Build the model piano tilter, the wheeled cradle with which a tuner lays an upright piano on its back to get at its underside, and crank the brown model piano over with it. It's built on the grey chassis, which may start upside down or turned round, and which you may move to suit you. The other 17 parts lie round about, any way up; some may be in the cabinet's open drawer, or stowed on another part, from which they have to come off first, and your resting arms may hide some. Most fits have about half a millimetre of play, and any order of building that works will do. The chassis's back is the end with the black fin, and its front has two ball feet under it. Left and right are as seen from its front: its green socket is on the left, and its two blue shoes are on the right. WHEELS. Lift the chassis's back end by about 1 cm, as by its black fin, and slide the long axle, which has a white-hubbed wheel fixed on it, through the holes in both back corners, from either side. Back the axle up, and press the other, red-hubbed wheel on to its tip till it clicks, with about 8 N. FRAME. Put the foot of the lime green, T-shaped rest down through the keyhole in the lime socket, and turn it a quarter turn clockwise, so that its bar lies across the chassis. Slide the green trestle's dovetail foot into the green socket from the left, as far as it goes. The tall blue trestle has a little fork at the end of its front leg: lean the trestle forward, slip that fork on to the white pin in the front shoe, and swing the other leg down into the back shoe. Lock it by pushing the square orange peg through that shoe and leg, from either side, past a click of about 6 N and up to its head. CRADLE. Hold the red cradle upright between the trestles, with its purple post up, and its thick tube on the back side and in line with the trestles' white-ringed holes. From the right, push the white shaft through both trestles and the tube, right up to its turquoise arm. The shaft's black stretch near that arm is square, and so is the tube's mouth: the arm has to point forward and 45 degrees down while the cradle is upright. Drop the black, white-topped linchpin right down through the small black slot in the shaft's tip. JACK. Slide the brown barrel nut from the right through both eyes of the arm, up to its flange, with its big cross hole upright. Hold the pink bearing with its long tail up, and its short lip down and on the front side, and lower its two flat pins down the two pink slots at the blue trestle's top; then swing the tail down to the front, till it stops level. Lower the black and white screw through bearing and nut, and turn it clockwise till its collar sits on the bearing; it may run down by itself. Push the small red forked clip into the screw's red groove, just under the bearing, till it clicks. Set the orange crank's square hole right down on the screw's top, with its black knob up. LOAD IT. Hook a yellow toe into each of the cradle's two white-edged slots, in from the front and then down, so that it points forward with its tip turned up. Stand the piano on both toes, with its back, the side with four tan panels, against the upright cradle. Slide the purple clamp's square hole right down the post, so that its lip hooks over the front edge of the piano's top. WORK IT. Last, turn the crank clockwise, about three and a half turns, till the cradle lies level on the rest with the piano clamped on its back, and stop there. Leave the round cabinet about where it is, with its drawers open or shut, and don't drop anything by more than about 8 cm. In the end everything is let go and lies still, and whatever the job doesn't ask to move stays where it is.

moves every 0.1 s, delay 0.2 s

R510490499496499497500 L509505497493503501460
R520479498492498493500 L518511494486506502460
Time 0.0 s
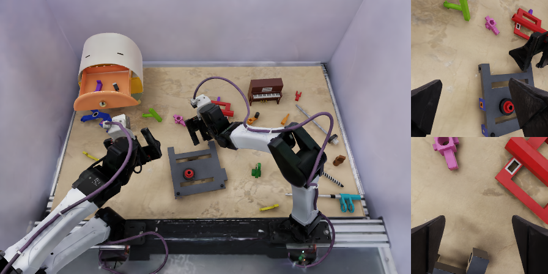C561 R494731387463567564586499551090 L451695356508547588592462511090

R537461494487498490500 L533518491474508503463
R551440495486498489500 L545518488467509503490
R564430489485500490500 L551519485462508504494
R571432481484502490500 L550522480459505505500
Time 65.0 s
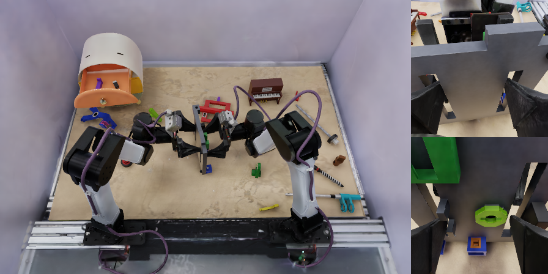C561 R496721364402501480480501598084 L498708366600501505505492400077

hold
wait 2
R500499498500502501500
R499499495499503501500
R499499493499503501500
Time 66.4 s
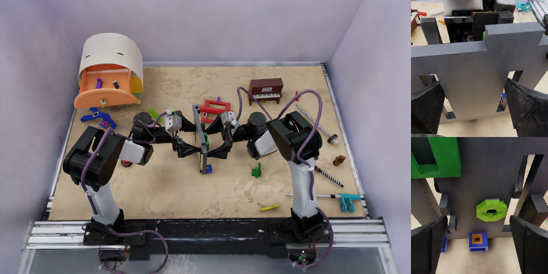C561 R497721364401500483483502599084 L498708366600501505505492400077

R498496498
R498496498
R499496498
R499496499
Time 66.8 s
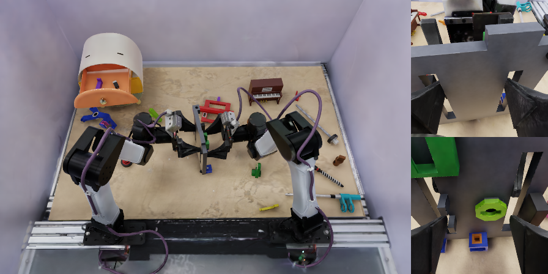C561 R497721364401501484484503599084 L498708366600501505505492400077

R500497500
hold
hold
hold
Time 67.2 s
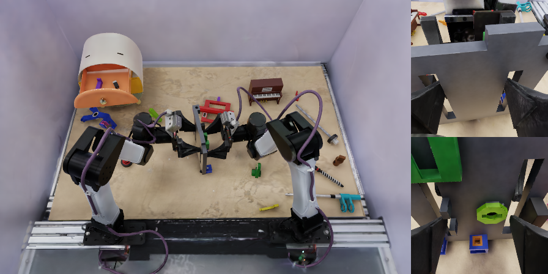C561 R497720363401500484484502599084 L498708366600501505505492400077

hold
R499501499
R497502499
R494502499
R491502498
R493501500
R493501502
R493501502
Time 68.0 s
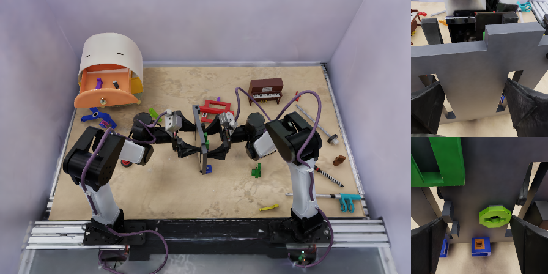C561 R495720362401500483483502599084 L498708366600501505505492400077

R493501502
R493500502
R494500502
R495500502
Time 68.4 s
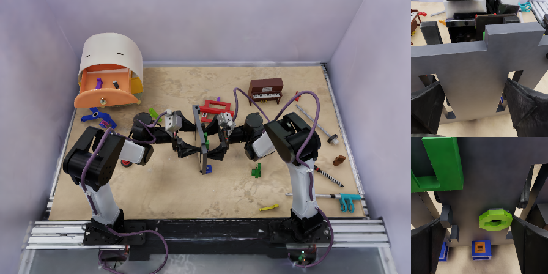C561 R494721362401501484484504599084 L498708366600501505505492400077

R496500502
R497499502
R497499502
R497499502
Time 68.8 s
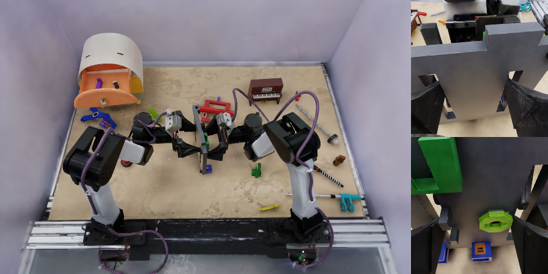C561 R494721362401501485485504599084 L498708366600501505505492400077

R497499502
R499500502
R500502501
R501503500
R501503500
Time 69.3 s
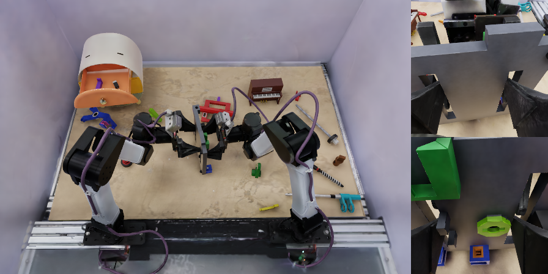C561 R493720363401500484484502599084 L498708366600501505505492400077

R501503500
R501503500
R501503500
R501502500
R501502501
R501502500
R501502501
R500502501
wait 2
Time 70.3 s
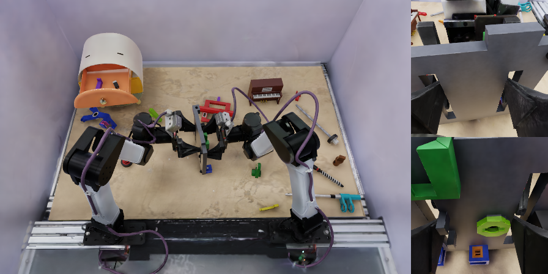C561 R493720363401500484484502599084 L498708366600501505505492400077

hold
hold
hold
R500500500501499500460
R500500500500499500460
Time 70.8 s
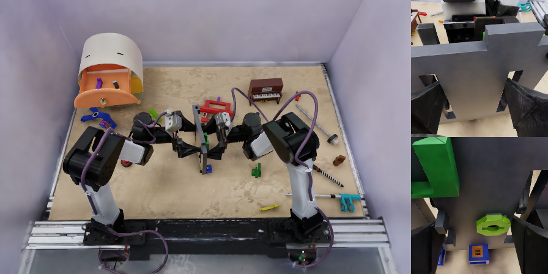C561 R493721363401500484484502599084 L498708366600501505505492400077

R500500499500499500460
R500500499500499500460
R500500499500500500460
hold
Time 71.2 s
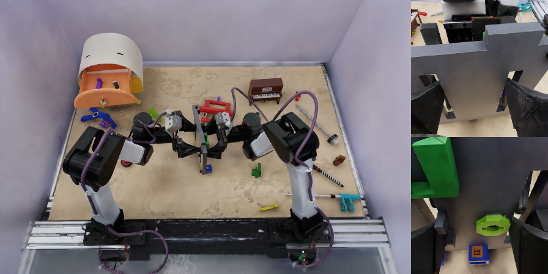C561 R492720363401500484484502599076 L498708366600501506506492400077

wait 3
L500502500500500500514
L500503500500500500508
L500503500500500500507
L499508499497500501500
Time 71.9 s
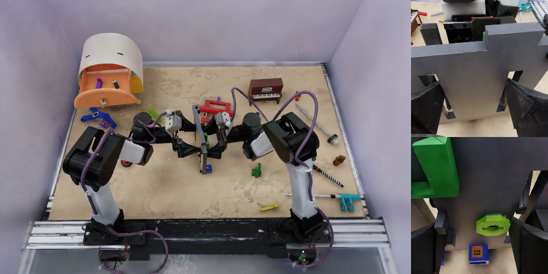C561 R492720363401500484484502599076 L498707366600500506506494400082

L496512498495500502500
L493513497494500502500
L489512496494501502500
L486512495494501502500
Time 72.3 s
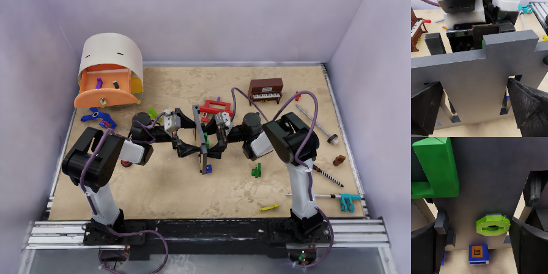C561 R492720363401500484484502599076 L498705367600499506505498400086

L484510494494501502500
L488510494494501502500
L490510493494501502500
L490512494493501502500
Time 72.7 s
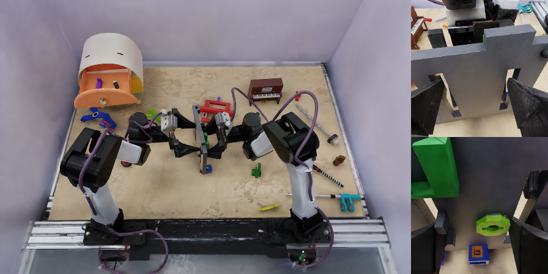C561 R492720363401500484484502599076 L495705367600499506506498400086

L488513494493501502500
L486513494493500503500
L489512494493500502500
L493512494493501502500
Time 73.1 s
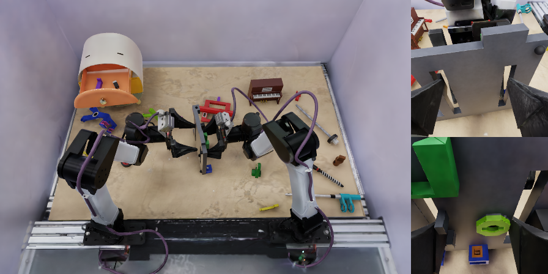C561 R492720363401500484484502599076 L493705366600498505505498400086

L496514495492501502500
L496516496492501502500
L496515496492500502500
L496515497492500502500
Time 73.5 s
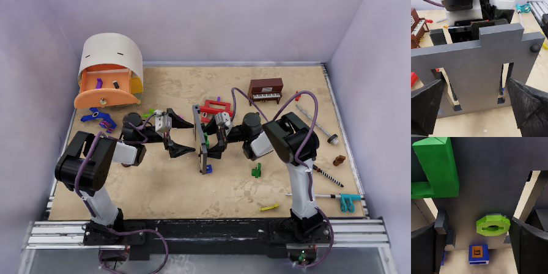C561 R492720363401500484484502599076 L492704365600498505505499400086

L496515497492500502500
L498513498493500502500
L499511498495500502500
L500508499496500501500
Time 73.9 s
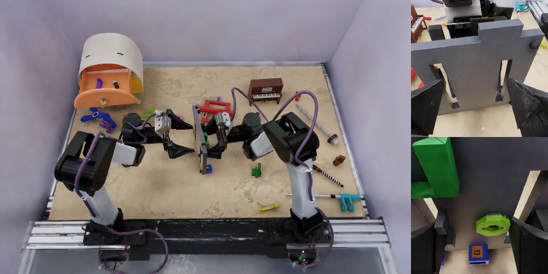C561 R492720363401500484484502599076 L491705365600499505505497400086

L500505499
hold
hold
L500497501
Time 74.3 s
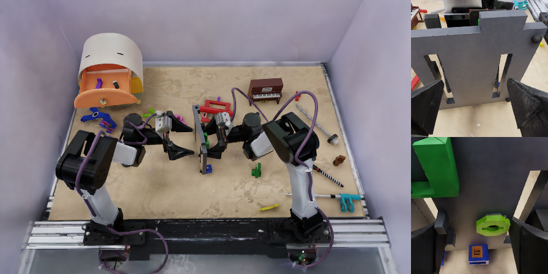C561 R492720363401500484484502599076 L491708364600501505505491401086

L500497501
L500497501
L500497501
L500497501
L500497501
L500498501
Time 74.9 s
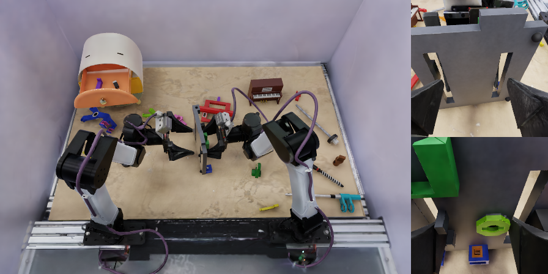C561 R492720363401500484484502599076 L491708364600501505505491401086

hold
hold
hold
L490491499500499504500
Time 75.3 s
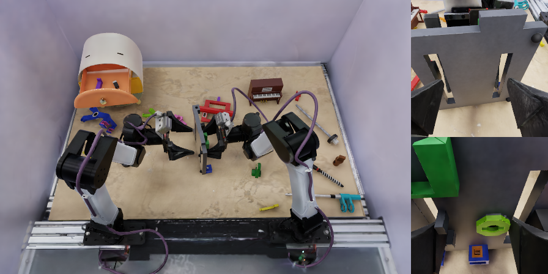C561 R492720363401500484484502599076 L491708365600500505505492400086

L479483497500498509500
L461470502499486512500
L449461506499475513500
R502495500 L443467509495465512500
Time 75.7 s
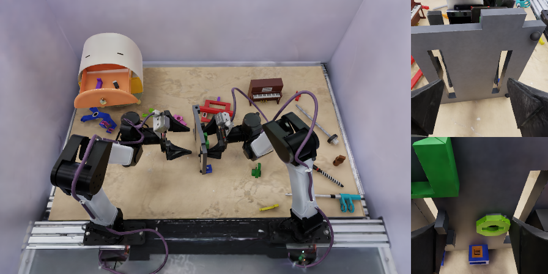C561 R492720363401500484484502599076 L487705365600504508508493401086

R505489501 L440477512490458510500
R506483501 L439482514488455508500
R506476500 L437482516487454506500
R505473501 L435478517488453504500
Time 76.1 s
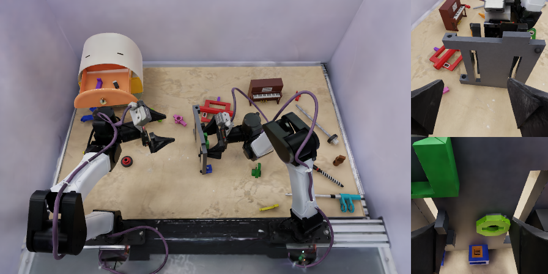C561 R493721362401501484484502599076 L468687369589511544544501410086

R504469503 L433471519490452502500
R502470505 L430467519493451500500
R501471506 L427464518495450498500
R501471506502501503490 L425463518497450497500
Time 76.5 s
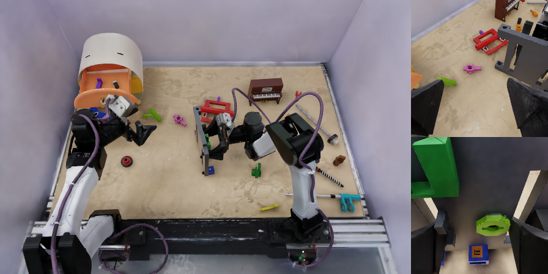C561 R494720361401503483483504598076 L452679373566516573574500433086

R501472506502501503490 L424459517499451496500
R501472507502501503490 L429460514501455495500
R500473506503501503490 L434462512503458495500
R499475506505500504490 L446471509502466495500
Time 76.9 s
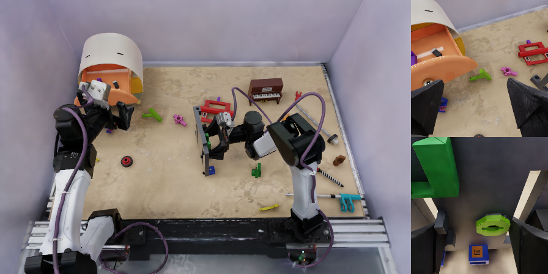C561 R495719361401503483483506598076 L432667379529516594596498471086

R498480505506500504490 L456477507502472496500
R497487504505500503490 L469484504502481497500
R497492505505500503490 L480487501502487498500
R497494506505501502490 L489490500502492499500
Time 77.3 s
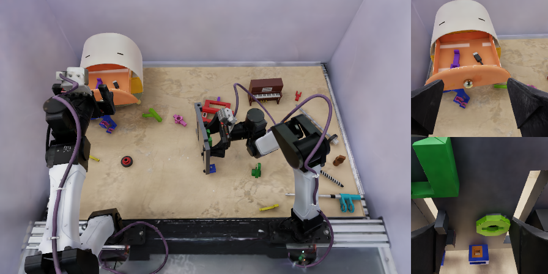C561 R495715361401502483483507598076 L418660383500514599600496500086

R497495506504501502490 L493490500502495499500
R498499504 L495490500502496499500
R499502502 L496490500502497499500
R500504501 L496490500502497500500
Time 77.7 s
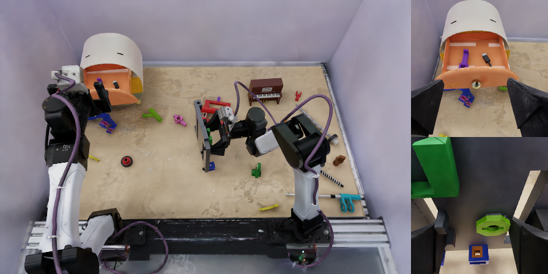C561 R495712362402500482482502598076 L415660383494514599600495507086

R500504501 L498494500
R500504501 L499498500
R500504501
R500504501
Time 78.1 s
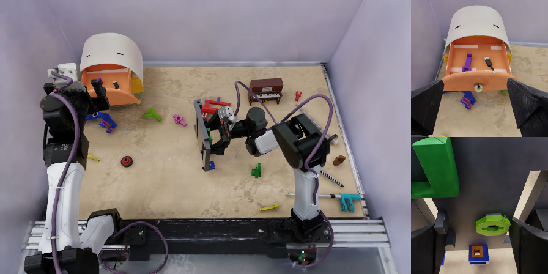C561 R495712362402500482482501598076 L414657383491512599599495510086

R500504501 L502501501
R500504501 L502501501
R500504501
R500504501
R500504501
R500504500
R500504500
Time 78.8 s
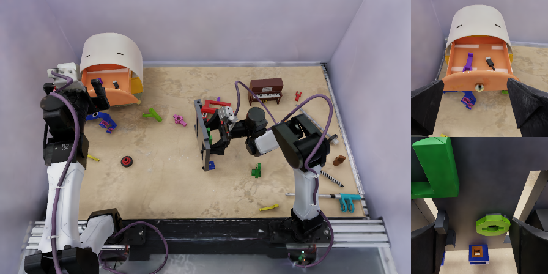C561 R495712362402500483483501598076 L413657383490513599599495510086

R500504500
R500504499
R500503499
R500502499
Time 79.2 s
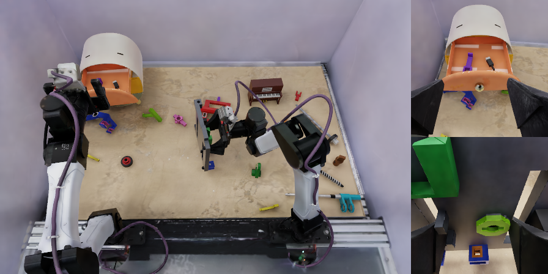C561 R494712363401500483483502599076 L413657383490513599599495510086

hold
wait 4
R500495498499503498490
R500489497497507496490
R502484496495513491490
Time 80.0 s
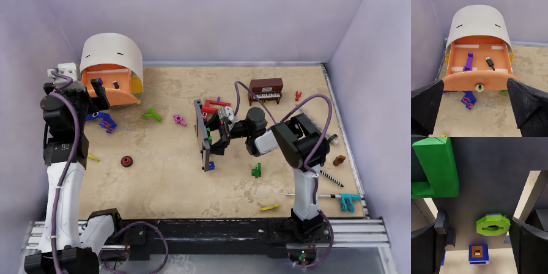C561 R494713363401500483483503599076 L413657383490513599599495510086

R504474494495517488490
R504471492498517484490
R503477491499515481490
R505493489497512477490
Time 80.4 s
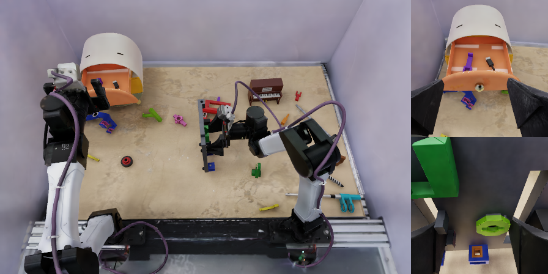C561 R495710364401512501503511599076 L413657383490513599599495510086

R506505489495510474490
R505506491497506473490
R504497492501502474490
R501488492504497476490
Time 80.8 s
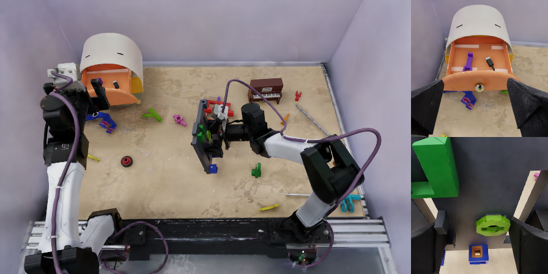C561 R498713362407535513519515597076 L413657383490513599599495510086

R499483492506494477490
R497483491506491479490
R497488490505489479490
R497496489503487479490
